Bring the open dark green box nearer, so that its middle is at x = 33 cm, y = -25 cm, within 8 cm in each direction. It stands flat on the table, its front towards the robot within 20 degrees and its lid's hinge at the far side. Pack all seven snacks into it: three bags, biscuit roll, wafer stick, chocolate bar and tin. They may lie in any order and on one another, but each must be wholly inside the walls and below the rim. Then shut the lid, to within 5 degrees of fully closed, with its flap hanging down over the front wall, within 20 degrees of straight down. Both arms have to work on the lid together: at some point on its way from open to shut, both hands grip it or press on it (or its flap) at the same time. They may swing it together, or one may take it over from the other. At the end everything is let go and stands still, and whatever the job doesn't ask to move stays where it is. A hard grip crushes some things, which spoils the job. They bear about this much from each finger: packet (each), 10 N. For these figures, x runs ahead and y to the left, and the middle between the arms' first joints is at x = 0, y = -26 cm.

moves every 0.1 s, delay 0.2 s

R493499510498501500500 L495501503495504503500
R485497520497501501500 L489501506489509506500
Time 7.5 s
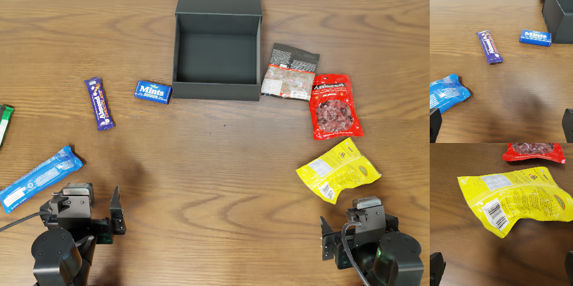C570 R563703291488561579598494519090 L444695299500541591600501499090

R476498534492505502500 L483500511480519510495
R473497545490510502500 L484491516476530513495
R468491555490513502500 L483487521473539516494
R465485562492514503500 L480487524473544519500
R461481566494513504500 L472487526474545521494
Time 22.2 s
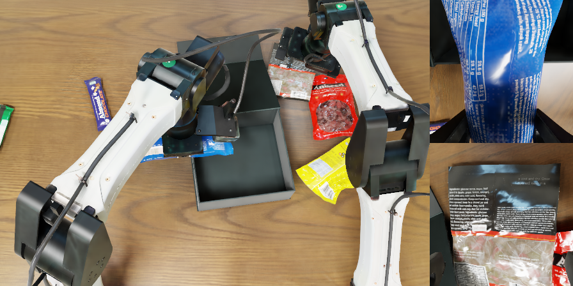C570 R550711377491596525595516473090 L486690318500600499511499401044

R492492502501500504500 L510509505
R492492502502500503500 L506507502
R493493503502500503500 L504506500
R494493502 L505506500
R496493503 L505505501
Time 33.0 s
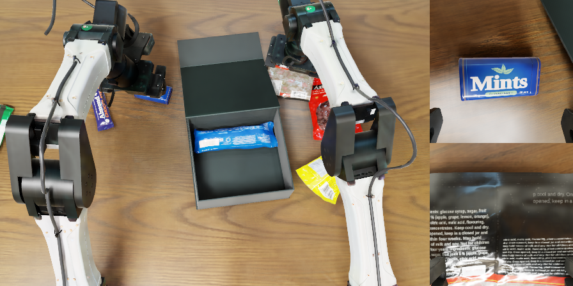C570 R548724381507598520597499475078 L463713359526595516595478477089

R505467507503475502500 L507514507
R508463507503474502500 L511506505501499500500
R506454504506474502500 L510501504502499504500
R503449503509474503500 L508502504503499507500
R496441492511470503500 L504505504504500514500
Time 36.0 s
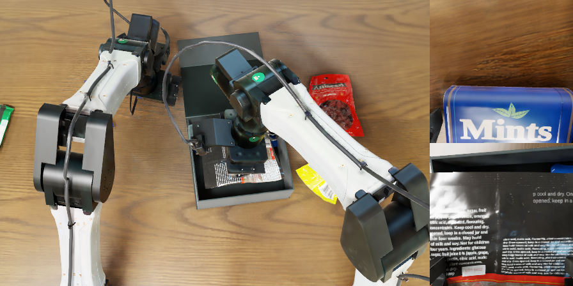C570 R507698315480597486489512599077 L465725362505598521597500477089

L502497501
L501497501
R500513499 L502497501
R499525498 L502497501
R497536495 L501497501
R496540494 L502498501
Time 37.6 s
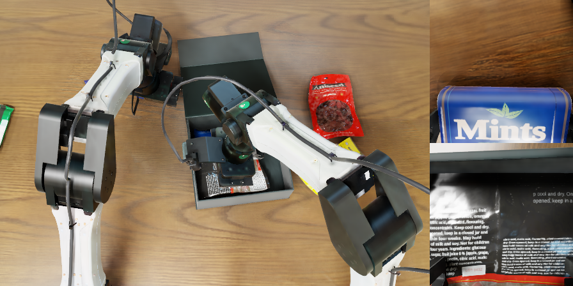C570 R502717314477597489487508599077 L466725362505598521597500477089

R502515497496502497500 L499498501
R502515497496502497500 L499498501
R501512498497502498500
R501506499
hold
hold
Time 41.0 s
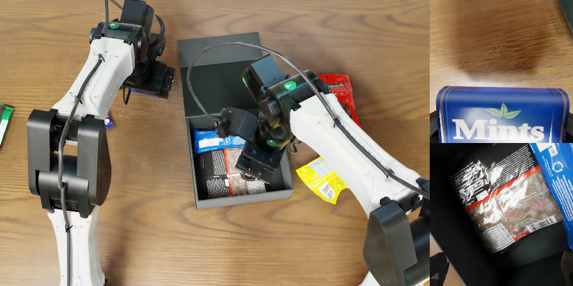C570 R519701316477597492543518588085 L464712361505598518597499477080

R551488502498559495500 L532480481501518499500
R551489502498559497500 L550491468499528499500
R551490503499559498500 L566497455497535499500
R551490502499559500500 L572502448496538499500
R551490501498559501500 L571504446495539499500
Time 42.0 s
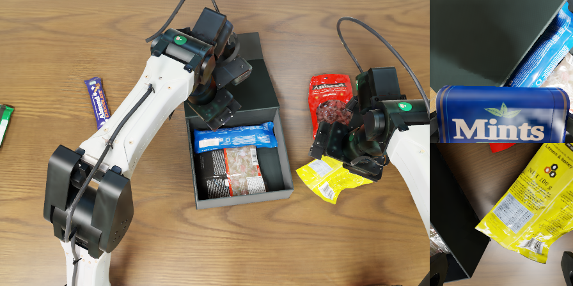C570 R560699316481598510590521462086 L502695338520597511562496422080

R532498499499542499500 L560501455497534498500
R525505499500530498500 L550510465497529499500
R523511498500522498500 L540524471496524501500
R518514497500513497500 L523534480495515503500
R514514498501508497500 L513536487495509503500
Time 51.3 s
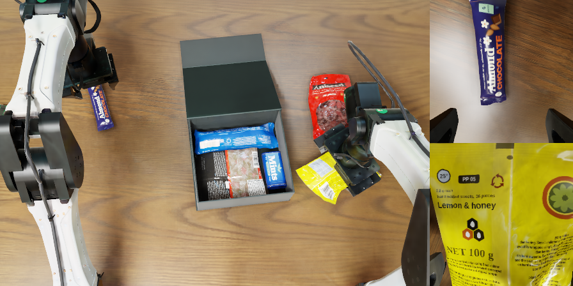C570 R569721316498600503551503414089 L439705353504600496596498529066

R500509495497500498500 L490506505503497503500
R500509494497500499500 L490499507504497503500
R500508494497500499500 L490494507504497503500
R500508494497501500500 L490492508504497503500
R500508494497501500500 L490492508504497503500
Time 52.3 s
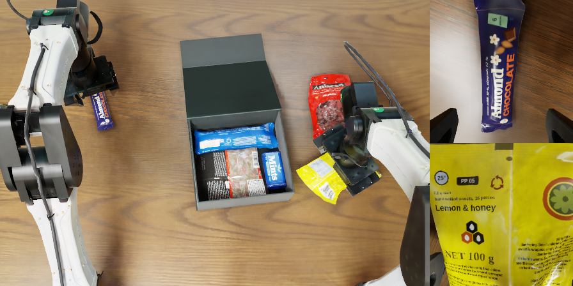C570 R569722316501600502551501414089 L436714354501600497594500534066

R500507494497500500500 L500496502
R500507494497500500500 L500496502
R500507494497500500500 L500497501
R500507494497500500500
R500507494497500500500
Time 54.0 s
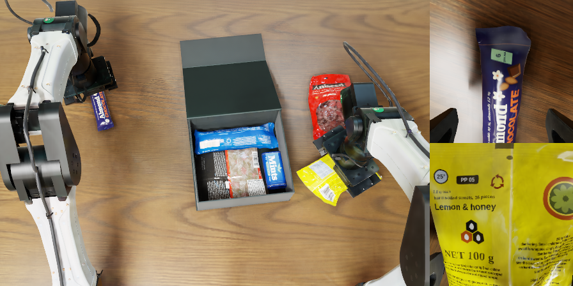C570 R569722315501600500551500414089 L434720358500600504594499534066

R501507495 L502517490495502499500
R500506495 L502514492496502499500
R500506495 L501509495497501500500
R501506495 L501503498
R501506495
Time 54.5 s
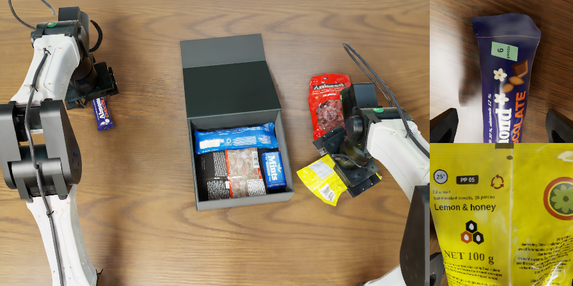C570 R569722315501600500551500414089 L434724356500600501594500533066

R501506495
R500506495
R500497495
R500488495
R501483494
R502478497
R502478505504500501500
R501481508506500501500
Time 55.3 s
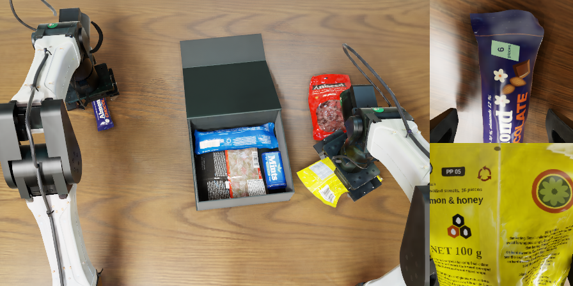C570 R569721312501600495551495414089 L434724356500600500594500533066

R501485508506500501500
R501487506505500501500
R501487506505500501500
R501488506504500501500
R500490505504500501500
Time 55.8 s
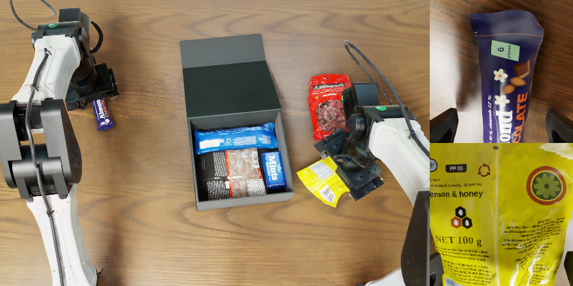C570 R569719312501600496551496414089 L434724356500600500594500533066

R499494503
R499497501
hold
hold
hold
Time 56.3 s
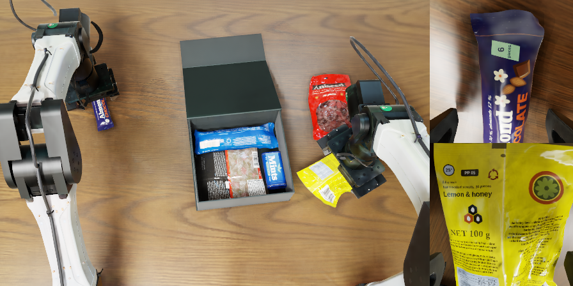C570 R569716314501600500551499414089 L434724356500600500594500533066

R501504496
R503509493
R503515491
R501521490
R500522492497499499500
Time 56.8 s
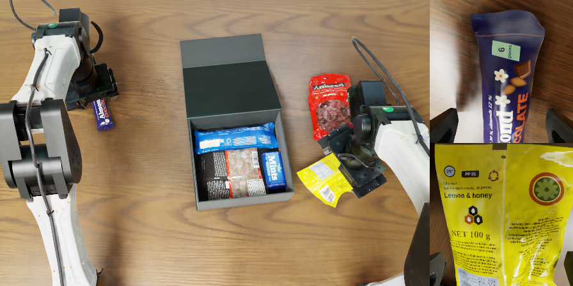C570 R570717314500600501551501414089 L434724356500600500594500533066

R499522493496499499500
R499519492495499499500
R499518489494500499500
R500515489495500499500
R500514489495500499500
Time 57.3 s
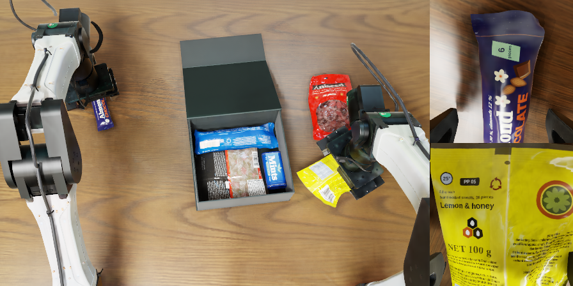C570 R570720314500600503551503414089 L434724356500600500594500533066

R500514490495500499500
R500514490495500499500
R501511492496500499500
R501506495
R500502499
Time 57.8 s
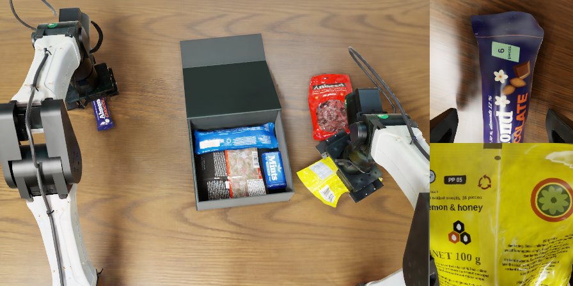C570 R570722313500600500551500414089 L434724356500600500594500533066

R500501499
R500501499
hold
hold
hold
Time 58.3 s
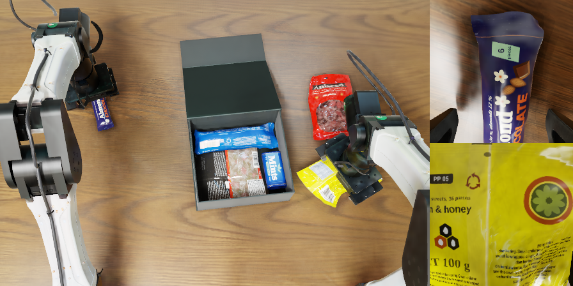C570 R570723312501600499551499414089 L434724356500600500594500533066

hold
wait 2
R500500500500500500486
R500500500500500500486
R500500500500500500493
hold
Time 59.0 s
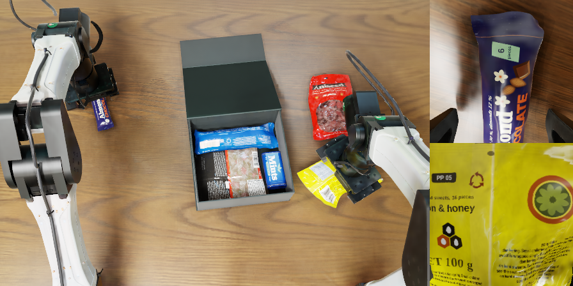C570 R570724312501600499551499414080 L434724356500600500594500533066

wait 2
R503488503
R506477506
R508458508
R507441514505499501500
R506435514508499501500
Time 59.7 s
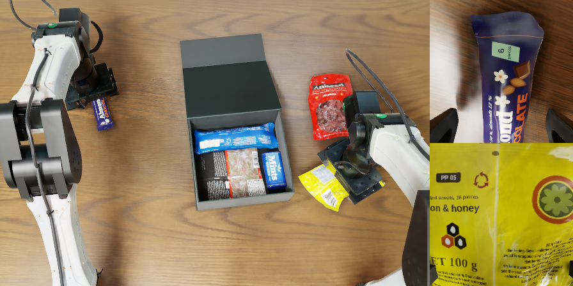C570 R570721310501600494551494414077 L434724356500600500594500533066

R504435514510499501500
R499450512509493501500
R495464510507487501500
R485475508506474501500
R477478508506463502500
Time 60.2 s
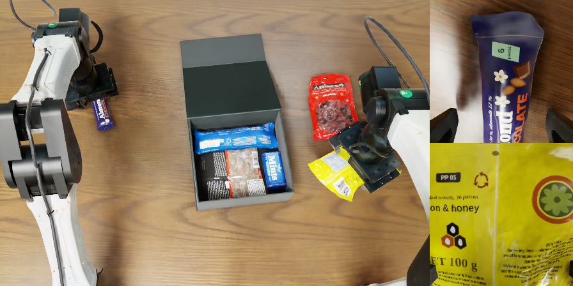C570 R571704311501600494552494415077 L434724356500600500594500533066

R469480508506452502500
R466480508506447502500
R464482507505444502500
R464483507504443502500
R465484508503443502500
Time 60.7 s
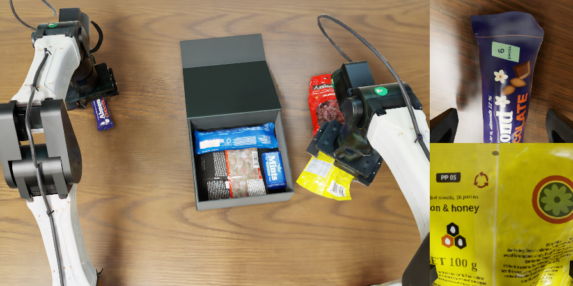C570 R560700313502600496587497451077 L434724356500600500594500533066

R465487508503442502500
R464489507502442502500
R463488506502442502500
R463488507502441502500
R463488507502441502500
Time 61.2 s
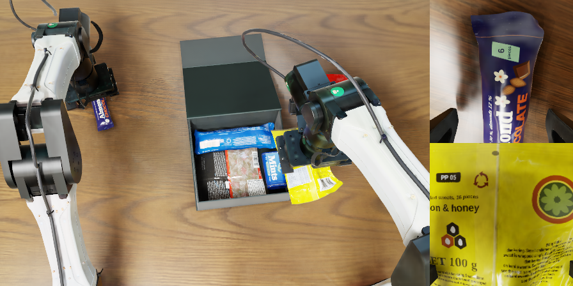C570 R543698314502600498598499521077 L434724356500600500594500533066

R463488506502441502500
R462488506501441503500
R462488506501442503500
R462489506501442503500
R466490504501447503500
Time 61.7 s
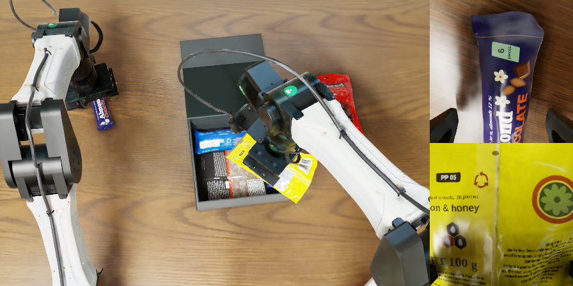C570 R526696314502600498559500581077 L434724356500600500594500533066

R471491504501452503500
R478495504501462503500
R482499504501470503500
R487504504501480503500
R489507504501488503500
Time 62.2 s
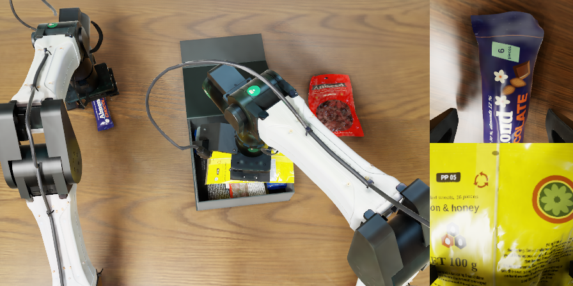C570 R514697313502600498504502600077 L434724356500600500594500533066

R493504503501493502500
R497503499500496501500
R498501499499497501500
R498499499
R498498500
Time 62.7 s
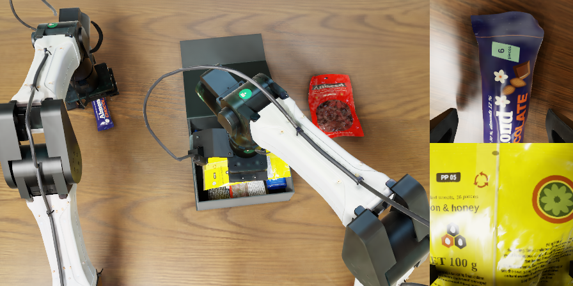C570 R512699314502600499493501600077 L434724356500600500594500533066

R498498500
R498498500
R498498500
R497498500
R497498500
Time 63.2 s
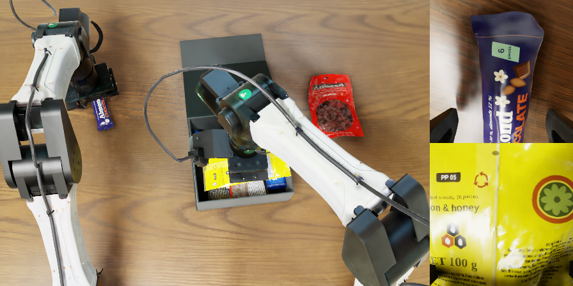C570 R512699314502600499491501600077 L434724356500600500594500533066

R498498501
R498498501
R498498502
R499498502
R499498502
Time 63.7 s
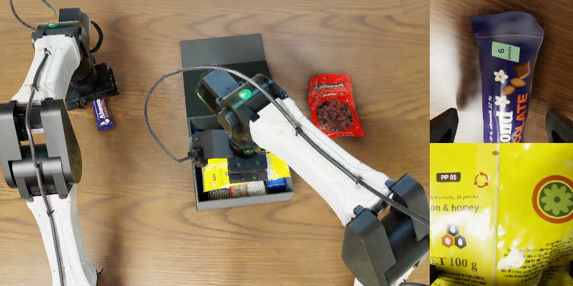C570 R512699314501600498490502600077 L434724356500600500594500533066

hold
hold
hold
hold
R501510499
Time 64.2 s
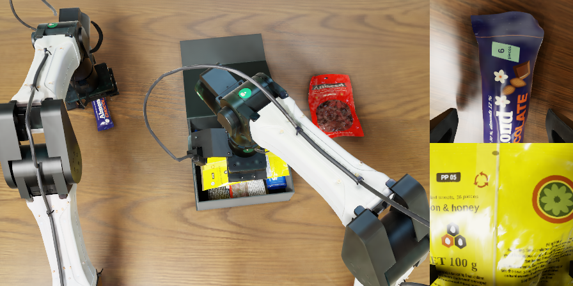C570 R511699314500600499490501600077 L434724356500600500594500533066

R501520498
R504533494
R508541489497500498500
R508538489497500497500
R507533490497500497500
R505527492498500498500
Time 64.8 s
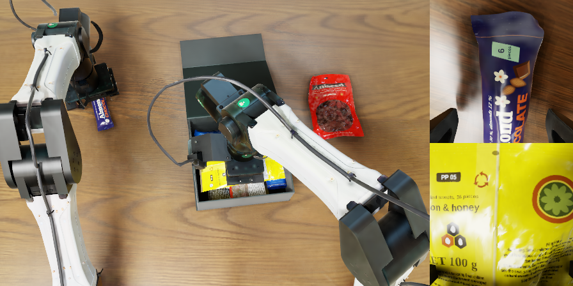C570 R511707315498600501490499600077 L434724356500600500594500533066

R504523494
R504521494498500498500
R503520494498500498500
R504515493497500497500
R505511493497500497500
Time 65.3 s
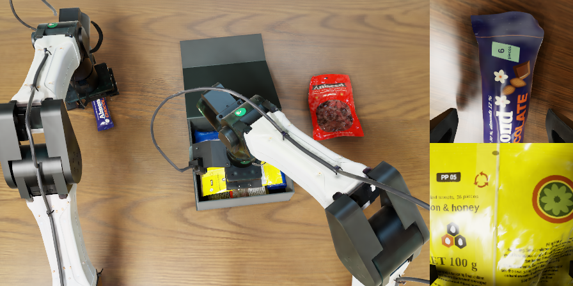C570 R510715315498600501490499600077 L434724356500600500594500533066

R505507493
R504506494
R504506493
R504506493
R504505493
R504505494
R503504495
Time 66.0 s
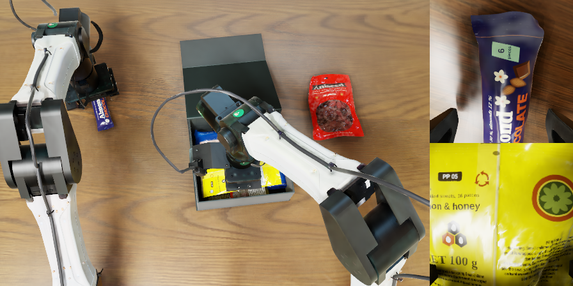C570 R511717315499600500490500600077 L434724356500600500594500533066

R503504496
R503503497
R502503497
R502502497
R502502497
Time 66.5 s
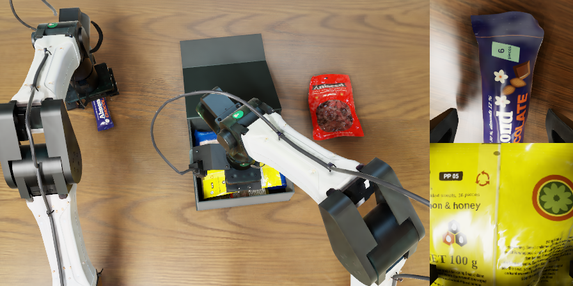C570 R511718314500600500490500599077 L434724356500600500594500533066

R502502497
R502502498 L500501500
R502502498 L500502500
R502502498499501500508 L500502500500500499468
R502502498499501500508 L500502499500500499468
R500500499500501500505 L501502499500500500485
R497497503 L501502499
R498497503 L501502499
R498497503 L500502499
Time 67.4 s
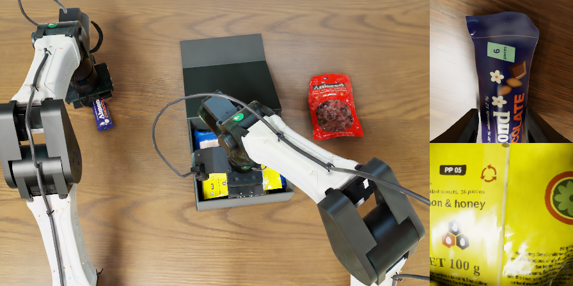C570 R512719313501600498490502600084 L434724356500600500594500533035

R495488506 L501502499
R493480509 L501502499
R491465511 L501490500
R491456511502500502500 L501477502
R495456512502501502500 L510459500501511501500
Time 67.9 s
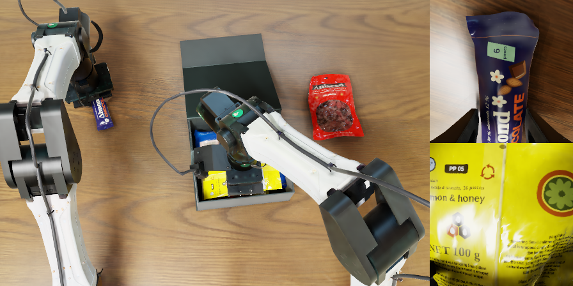C570 R512717313502600497491503600085 L434724356500600501594500533035

R497457515503502503500 L519447501505522503500
R511469521502513504500 L535438493507536505500
R523480528501523505500 L547424491510546506500
R543489538499537505500 L559431485511551507500
R553493544498546506500 L565450477509552507500
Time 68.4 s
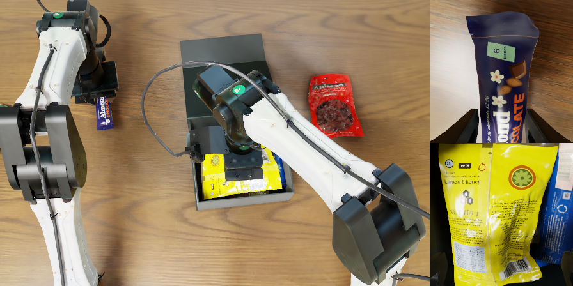C570 R512702317501600496497504600085 L441713353498600498599502512035

R558496547496551506500 L569472472506551508500
R559499547495553506500 L570482472506550508500
R558499547495554507500 L570483473506548508500
R558498547495555507500 L570480473507548508500
R557497547496554507500 L570479475508547507500
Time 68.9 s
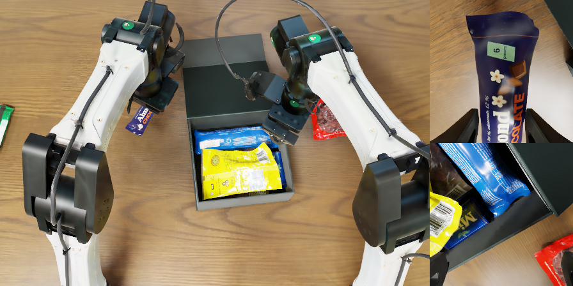C570 R534701335494600494550508586085 L468701345494600508588509454035

R555498546496553506500 L569479474508547507500
R545500539496546506505 L563480477508543506500
R537503533497541505505 L558479480508540505500
R525511523498529504500 L545484489508532504500
R517517517499520503500 L535490495507526502500
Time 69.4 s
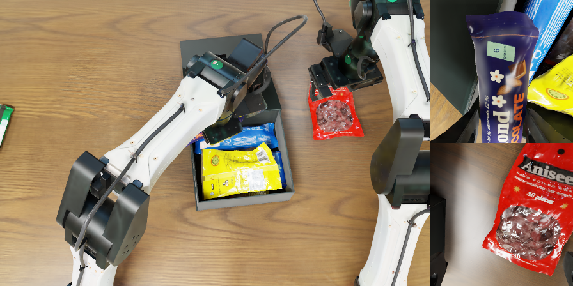C570 R563702355483598495594518529088 L501699331494598517538518409035

R510518511500511502500 L520500500505516502500
R506518508501506501500 L511507501503509502500
R504512503501503501500 L504507500502504502500
R504508499 L500506498500503502500
R504502500 L500503497
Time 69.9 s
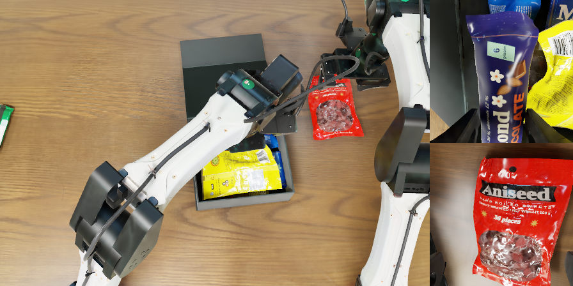C570 R568708360480598498598520509089 L512698329498597524514524404035

R504500501 L501501498
R504500501 L501501498
R504500501 L501501498
R504500500 L501501498
R502500500
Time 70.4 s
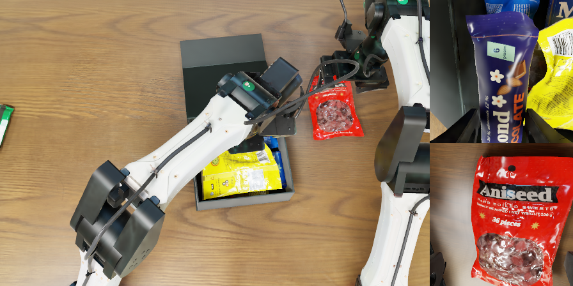C570 R568710360480598497598520508089 L512700329498597524512524404035

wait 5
R500498500
R500498500
R500498500
R500498501
R500498501
R500498501
R500498501
R500498501
R500498501
R500498501
R500498501
R500498501
R502507495500500502500 L500512499
R503516490500501504500 L499525499
R503524485499501504500 L497530498
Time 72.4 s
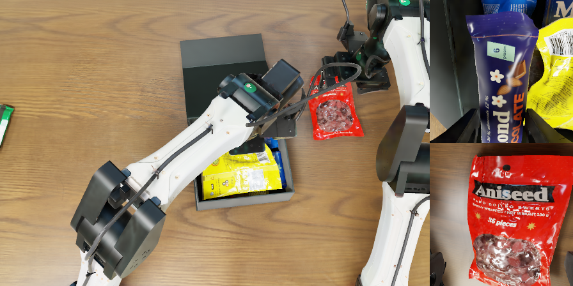C570 R569711360479598498598521507089 L512700329498597525511525404035

R503524485 L496528499
R494514491 L498523501
R487505495500498500500 L499519501
R487500499501499497500 L499512501
R489499500501499495500 L499506501
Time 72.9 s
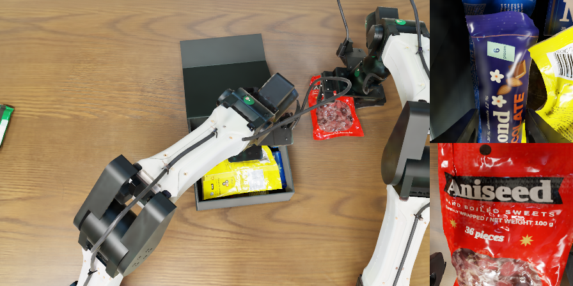C570 R570721356476597497597524504089 L512711329498597525511525404035

R493503499501499487500 L499502501
R500507499501500481500
R503507497500501480500 L499501501
R505505497500501482500 L499501501
R506502497500501487500
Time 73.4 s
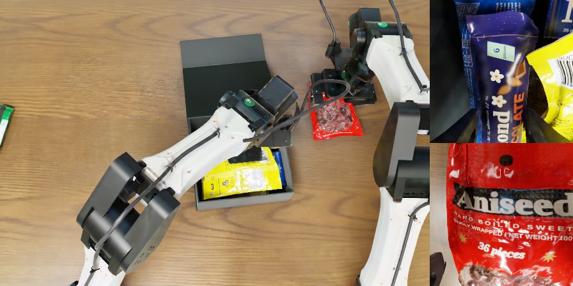C570 R567723357487599499599513507089 L512713329498597525511525404035

R506500498500501491500
R505499498500501494500
R503499498500500496500
R502499498500500497500
R501499498
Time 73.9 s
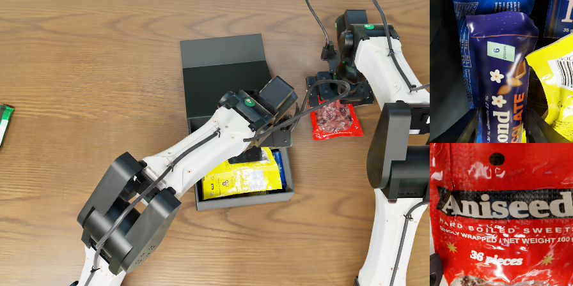C570 R568724357497600499600503506089 L512713329497597524511525404035

R500499498
R499498499
R500498500
hold
hold
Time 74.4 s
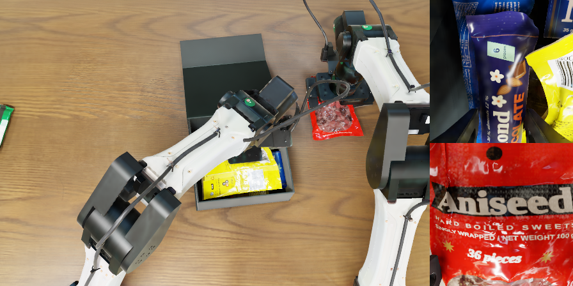C570 R568725356500600498600501506089 L512713329497597524511525404035

hold
hold
R500500500500500500486 L500500501500499500507
R500500500500500500486 L500500501500499500507
R500500500500500500493
hold
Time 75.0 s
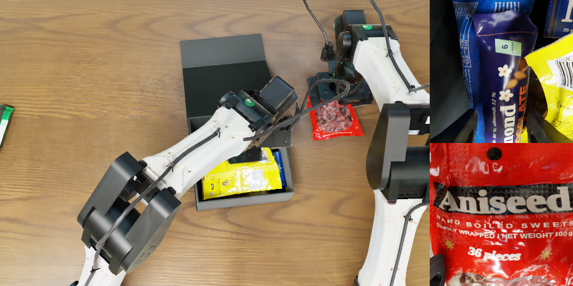C570 R568724356500600498600500506080 L512713329497597524511525404039

hold
hold
L503490503
L505481506
R500488502 L505468507
R499476505 L504459506
